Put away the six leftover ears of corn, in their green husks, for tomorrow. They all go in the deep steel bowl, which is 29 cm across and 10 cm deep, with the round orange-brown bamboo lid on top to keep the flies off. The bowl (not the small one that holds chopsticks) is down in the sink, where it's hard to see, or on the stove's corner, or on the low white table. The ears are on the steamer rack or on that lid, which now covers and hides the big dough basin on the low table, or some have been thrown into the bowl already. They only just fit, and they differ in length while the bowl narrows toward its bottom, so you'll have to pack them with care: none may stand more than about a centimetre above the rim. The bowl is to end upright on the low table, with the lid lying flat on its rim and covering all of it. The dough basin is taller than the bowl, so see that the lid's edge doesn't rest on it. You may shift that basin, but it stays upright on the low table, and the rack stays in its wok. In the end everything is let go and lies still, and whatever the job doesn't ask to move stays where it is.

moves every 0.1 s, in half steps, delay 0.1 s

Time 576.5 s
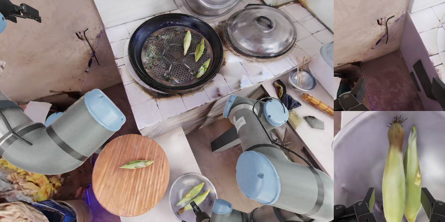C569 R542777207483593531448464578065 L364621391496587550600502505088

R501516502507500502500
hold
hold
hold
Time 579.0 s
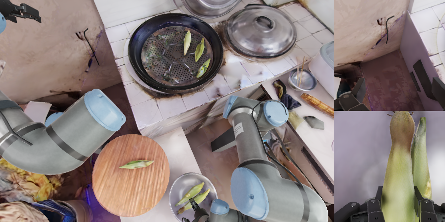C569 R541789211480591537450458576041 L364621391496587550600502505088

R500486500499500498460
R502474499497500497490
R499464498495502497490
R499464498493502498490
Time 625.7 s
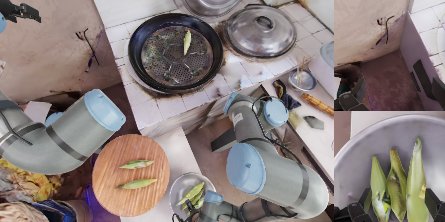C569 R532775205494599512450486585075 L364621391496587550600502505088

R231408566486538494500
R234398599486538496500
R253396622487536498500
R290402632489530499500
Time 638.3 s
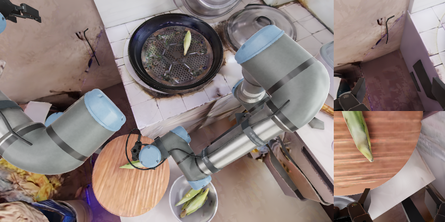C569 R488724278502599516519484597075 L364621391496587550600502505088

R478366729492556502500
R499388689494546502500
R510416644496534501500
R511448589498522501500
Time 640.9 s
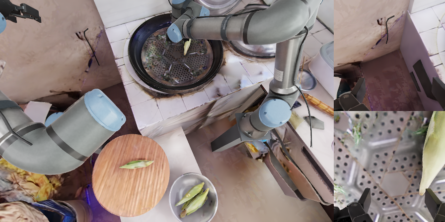C569 R520710447501600500600499497075 L364621391496587550600502505088

R580514580499522503500
R536510535498510501500
R507504508
hold
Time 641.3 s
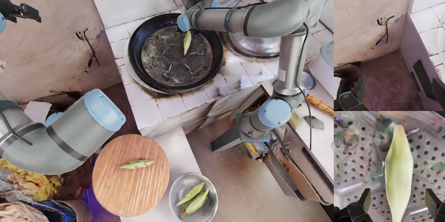C569 R533712461500600500599500484075 L364621391496587550600502505088

hold
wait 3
R504514499
R506524498500502500500
R506522498
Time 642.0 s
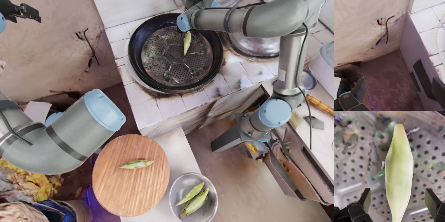C569 R533713461500600500599500484075 L364621391496587550600502505088

R504518499
R504518499500502500500
R504520499
R502518499
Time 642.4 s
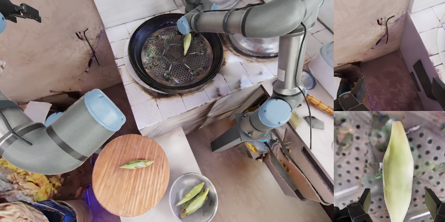C569 R534716461500600500598500483075 L364621391496587550600502505088

R500514500
R500514500
R502514499
R502514499
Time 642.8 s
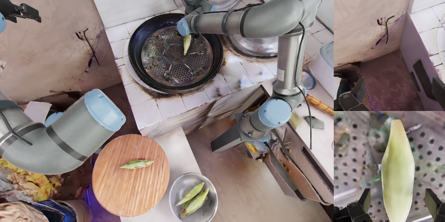C569 R534719461500600500598500482075 L364621391496587550600502505088

R502514499
R501514502
R501510502
R500508500
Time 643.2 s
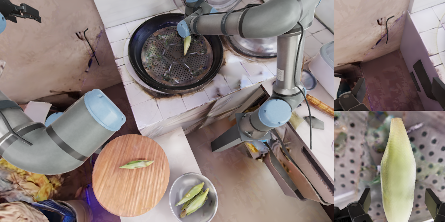C569 R534721461500600500598500482075 L364621391496587550600502505088

R500506500
R502508499
R502506499500500500460
R502502499500500500460
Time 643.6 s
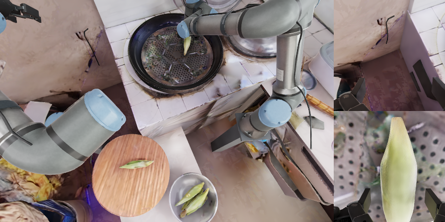C569 R534722461500600500598500482074 L364621391496587550600502505088

R501500502500500500460
R501500502500500500460
R501500502500500500460
R500500500500500500460
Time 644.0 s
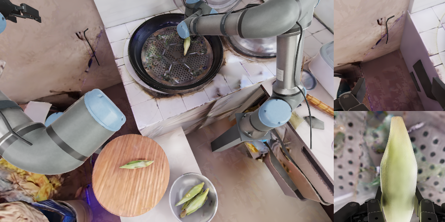C569 R534722461500600500598500482041 L364621391496587550600502505088

R500488500500500500460
R500476500500500500460
R500472500
R499478503
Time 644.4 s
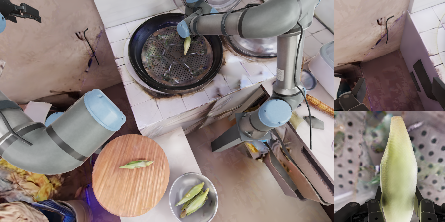C569 R534721460500600499598499482041 L364621391496587550600502505088

R499490503
R499494503
R498494501
R498494501
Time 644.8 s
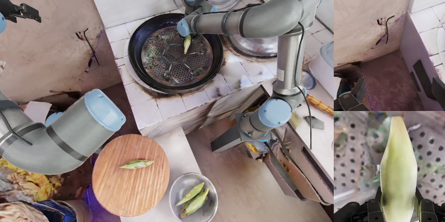C569 R534719461500600499598500482041 L364621391496587550600502505088

R500496500
hold
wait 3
R489496485500498500490
R459482444502488499490
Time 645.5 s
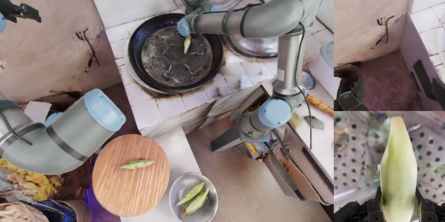C569 R534719460500600500598500482041 L364621391496587550600502505088

R418462381501476497490
R391446321501462496490
R388436271498454494490
R401436242501448496490
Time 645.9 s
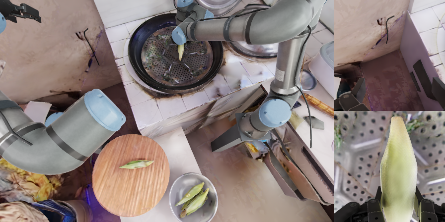C569 R520712438502600500600498498041 L364621391496587550600502505088

R426438228501446496490
R455448233503446495490
R486458257502450493490
R506470295503456495490
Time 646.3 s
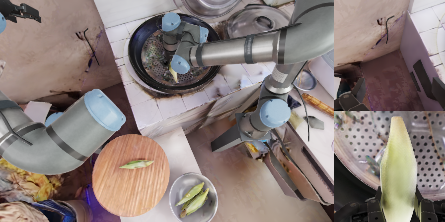C569 R507701390505600502595495531041 L364621391496587550600502505088

R516480346501466497490
R514488405499478498490
R508496460499490498490
R503500489
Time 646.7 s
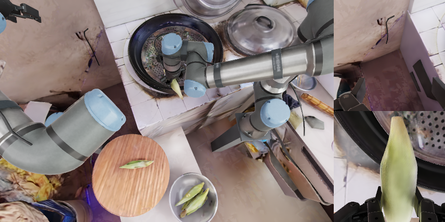C569 R509697365506600504587493549041 L364621391496587550600502505088

hold
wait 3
R496504493
R483512472502492499490
R462524439502482499490
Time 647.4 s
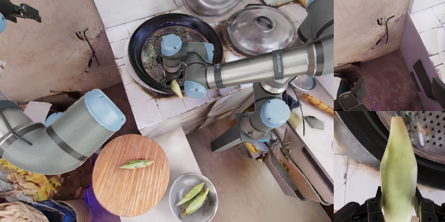C569 R509698363506600504586493550041 L364621391496587550600502505088

R445540398501470497490
R433552362503462497490
R428564328503454497490
R433572295505446496490
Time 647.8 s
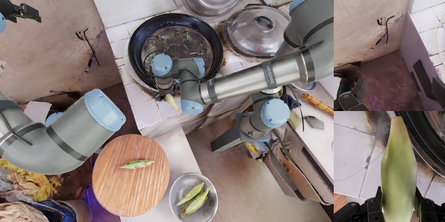C569 R500705344507600506575491565041 L364621391496587550600502505088

R447582267505440496490
R468590241505436496490
R497598226505432496490
R527602216508430498490
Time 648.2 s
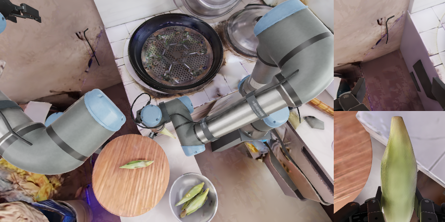C569 R491719302505599512546487588041 L364621391496587550600502505088

R559604217508428498490
R589606224508430499490
R617606240506430498490
R641604262506434500490
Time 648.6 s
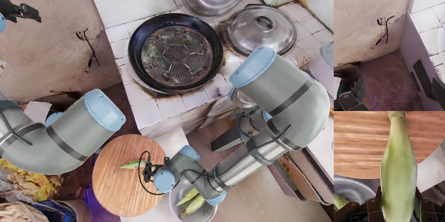C569 R503738251500598518504482598041 L364621391496587550600502505088

R654598292506436500490
R659592321507442502490
R655582354507448502490
R642572386504454501490
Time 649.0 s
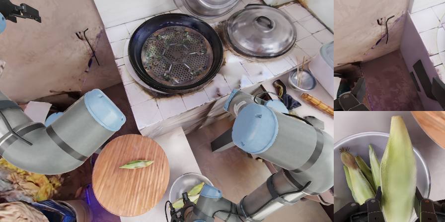C569 R530755215492598520466478592041 L364621391496587550600502505088

R621558413504462501490
R593546441503472501490
R558528465503484501490
R525514486500494500490
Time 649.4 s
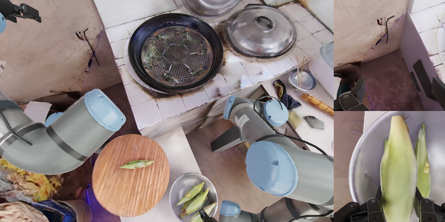C569 R551765200487597520447476581041 L364621391496587550600502505088

R506506498
hold
hold
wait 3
R499526498
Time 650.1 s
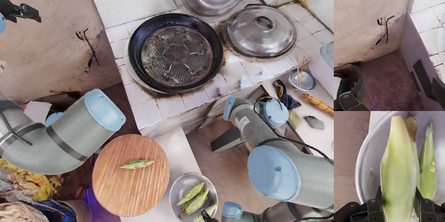C569 R553766199487597520446476580041 L364621391496587550600502505088

R500574500
R498594501
R499562503
R499518498
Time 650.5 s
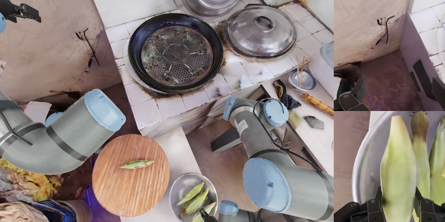C569 R553777199487597520446476580041 L364621391496587550600502505088

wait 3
R499504498
R499510498
R500516500
R500516500
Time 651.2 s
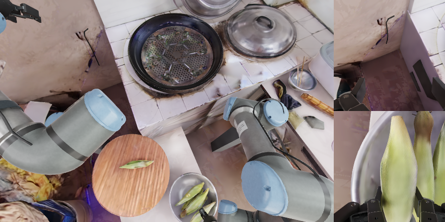C569 R553779199487597520446476580041 L364621391496587550600502505088

R500514500
R499512498
R500512500
R500512500
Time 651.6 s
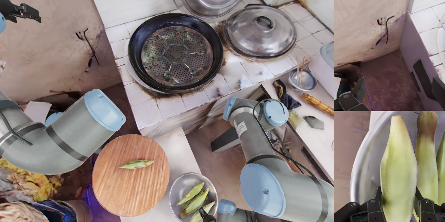C569 R553782199487597520446476580041 L364621391496587550600502505088

R500514500
R500514500
R500508500500500500514
R500504500500500500508
